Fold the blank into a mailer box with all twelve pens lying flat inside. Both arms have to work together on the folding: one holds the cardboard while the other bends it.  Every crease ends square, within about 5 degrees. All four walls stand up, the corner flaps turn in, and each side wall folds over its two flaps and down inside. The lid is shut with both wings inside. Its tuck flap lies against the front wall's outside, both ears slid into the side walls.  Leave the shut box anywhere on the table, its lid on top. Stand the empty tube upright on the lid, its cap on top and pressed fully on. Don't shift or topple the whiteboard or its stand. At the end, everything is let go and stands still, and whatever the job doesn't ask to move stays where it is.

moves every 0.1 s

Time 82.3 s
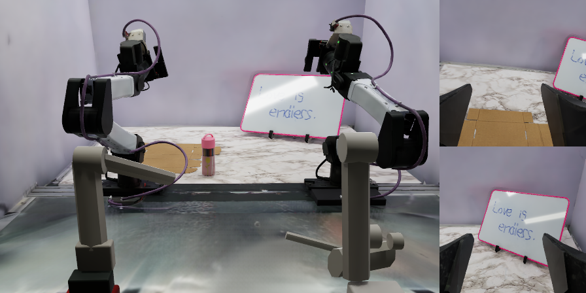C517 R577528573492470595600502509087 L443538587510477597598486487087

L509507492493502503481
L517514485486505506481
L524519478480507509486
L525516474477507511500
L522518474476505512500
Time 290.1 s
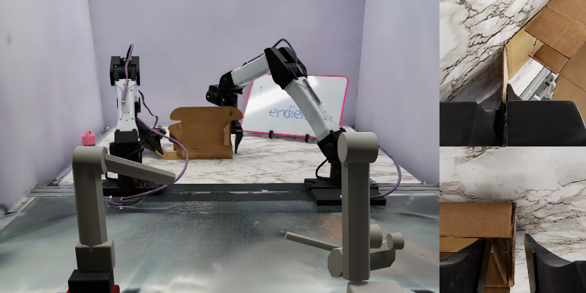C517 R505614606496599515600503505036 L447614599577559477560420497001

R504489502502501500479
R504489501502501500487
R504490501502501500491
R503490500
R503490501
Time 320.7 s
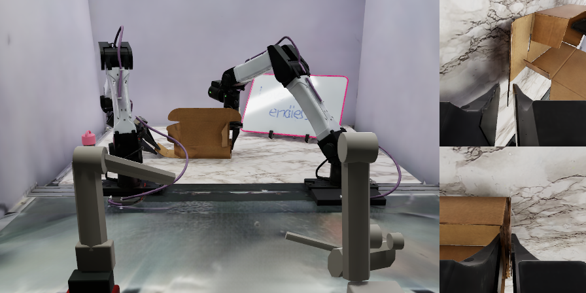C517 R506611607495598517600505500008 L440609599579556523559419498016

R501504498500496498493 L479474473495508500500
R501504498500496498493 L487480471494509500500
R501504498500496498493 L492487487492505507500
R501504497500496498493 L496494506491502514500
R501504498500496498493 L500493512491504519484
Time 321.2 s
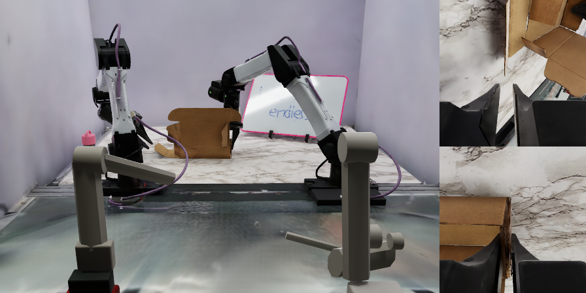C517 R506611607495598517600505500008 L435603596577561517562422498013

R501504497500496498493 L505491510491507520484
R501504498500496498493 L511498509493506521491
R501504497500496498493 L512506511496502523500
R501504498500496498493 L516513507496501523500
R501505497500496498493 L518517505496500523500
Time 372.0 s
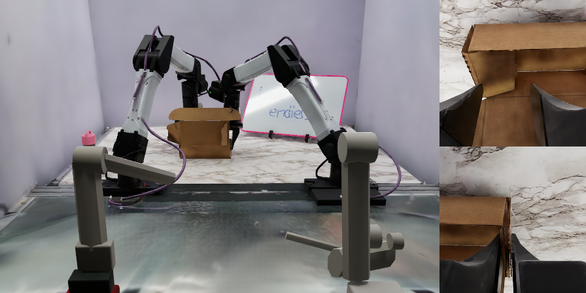C517 R506611607495598517600505500008 L476601605508600501599492493059

R502504498500496497493 L481488513504500504500
R503504498501496497493 L477490512504500504500
R502504498500496497493 L477490513505501504500
R503504498500496497493 L476491513506501504500
R502504498500496497493 L476491513506502504500
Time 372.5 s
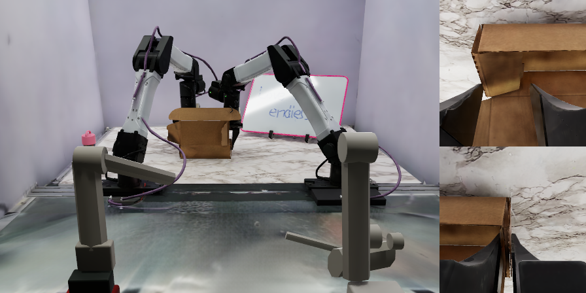C517 R506611607495598517600505500008 L473601605508600499600492494059

R502504498501496497493 L478491512506502504500
R502504498500496497493 L480491511506502504500
R503504498500496497493 L482491510506502504500
R502504498500496497493 L483491510506502504500
R502504498500496497493 L483491510506502504500
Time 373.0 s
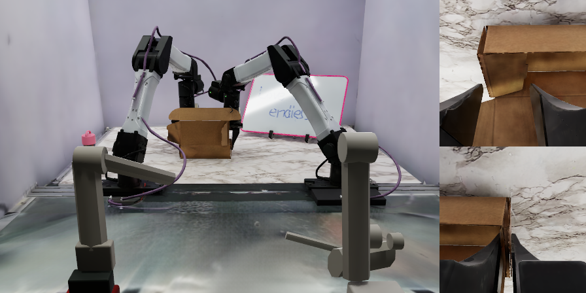C517 R506611607495598517600505500008 L472601605508600499600492494059

R502504498500496497493 L483491510506501504500
R502504498500496497493 L485491509506501503500
R503504498500496497493 L489491508506501503500
R503504498500496497493 L494491505505501502500
R503504498501496497493 L498492503504501501500
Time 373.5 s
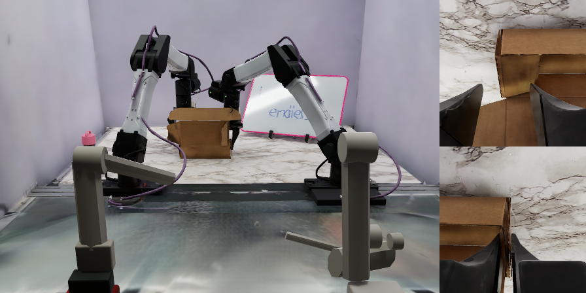C517 R506611607495598517600505500008 L468600607505600502600495493059

R502504498500496497493 L500495502
R502504498500496497493
R503504498500496497493 L501503500
R502504498501496497493 L502503499
R502504498500496497493 L502502499
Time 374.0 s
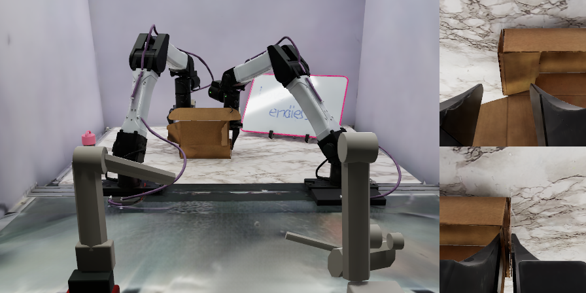C517 R506611607495598517600505500008 L468599607504600504600496492059

R502504498500496497493 L502502500
R502504498500496497493
R503504498500496497493
R503504498501496497493
R502504498501496497493 L503508505502499499500
R502504498500496497493 L506515511504498498500
R502504498500496497493 L506521508503499498500
R502504498500496497493 L505524505501499499500
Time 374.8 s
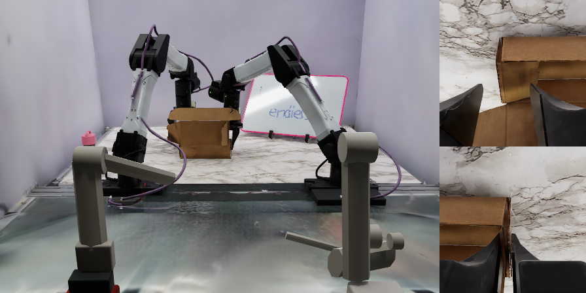C517 R506611607495598517600505500008 L468602609506600507600495492059

R502504498501496497493 L504520502
R503504498501496497493 L503520502499500500494
R503504498500496497493 L502520502499500500494
R503504498500496497493 L500521501499501500495
R503504498500496497493 L500519500
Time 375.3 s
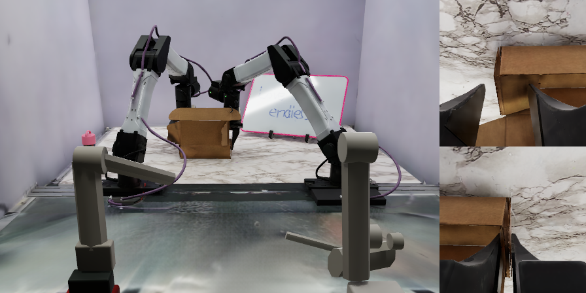C517 R506611607495598517600505500008 L469606609506600508600495492053

R502504498500496497493 L499517500498501500490
R502504498500496497493 L498516499497500500490
R502504498500495497493 L497515498497500501492
R503504498501496497493 L496514495496500501487
R502504498501496497493 L495512494495500501487
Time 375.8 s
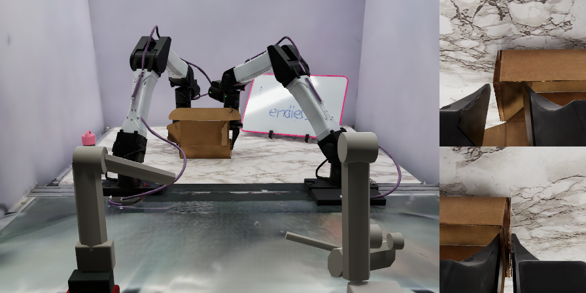C517 R506611607495598517600505500008 L468608609506600507600495492036

R502504498500496497493 L496510494495500501480
R503504498500496497493 L496509495496500501488
R503504498500496497493 L497509495496500501492
R503504498500496497493 L497509495496500501500
R502504498501496497493 L497508496496500501500
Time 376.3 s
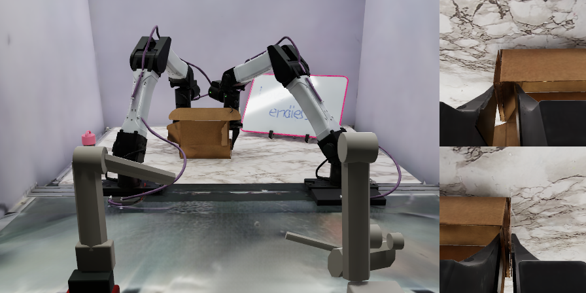C517 R506611607495598517600505500008 L468608608506600507600495492020

R502504498500496497493 L497508496496500501500
R502504498500496497493 L497508496496500501500
R503504498500496497493 L497508496496500501500
R502504498500496497493 L497505497
R503504498500496497493 L498501498
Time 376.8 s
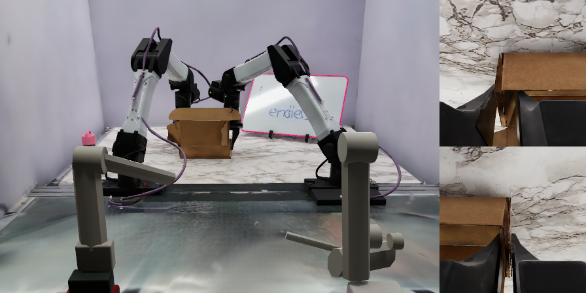C517 R506611607495598517600505500008 L468611608505600504600496493020

R502504498500496497493
R503504498500496497493 L501498500
R502504498500496497493 L501498500
R503504498500496497493 L501498501
R502504498501496497493 L501498501
R502504498501496497493 L501498501
R502504498500496497493 L501498502
R503504498500496497493 L501498502
R502504498500496497493 L501498502
R503504498500496497493 L501498502
R502504498501496497493 L501498502
R502504498500496497493 L501499502
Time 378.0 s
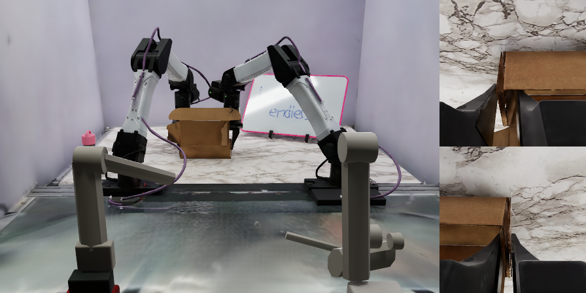C517 R506611607495598517600505500008 L467611608504600503600496492020

R502504498500496497493
R503504498500496497493
R502504498500496497493 L500500500500500500480
R502504498500496497493 L500500500500500500480
R502504498500496497493 L500500500500500500488
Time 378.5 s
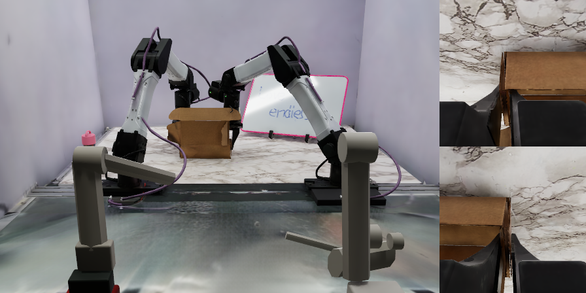C517 R506611607495598517600505500008 L467611608504600504600496493007

R503504498501496497493 L501500500500500499494
R502504498501496497493 L501500500500500499494
R502504498501496497493 L501500500500500499494
R503504498500496497493 L501502500
R503504498500496497493 L501504500
R503504498501496497493 L501504499
R503504498501496497493 L501503499
R503504498500496497493 L501503499
R503504498500496497493 L501503499
R503504498501496497493 L501504499
R502504498500496497493 L501504499
R502504498500496497493 L500503499
R503504498500496497493 L500503499
R503504498501496497493 L501503499
R503504498501496497493 L501503499
R503504498500496497493 L501503499
R503504498500496497493 L501503499
R503504498501496497493 L500503499
R500502500501496497517 L501503499
R498500501501496497517 L501502499
R498492505496499497516 L500502499
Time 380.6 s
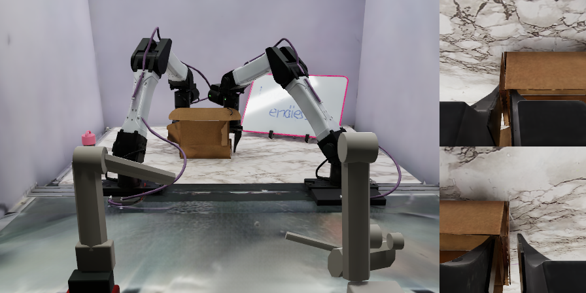C517 R506615607498599514600502500023 L467611608504600503600496493007

R498474510494503499500 L500502499
R497454514495503501500 L500502499
R503448508493502501500 L500502499
R503444501496502504500 L500502499
R499441494498500507500 L500502499
